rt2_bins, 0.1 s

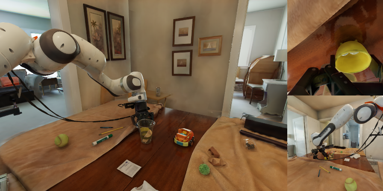R 682 104 32, -14 -40 -91, 94 -34 0, 59. Camera 192 -445 445, 64 72 -27, 75 -66 -1

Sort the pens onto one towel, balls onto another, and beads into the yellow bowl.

0 126 129 131 128 128 128 197
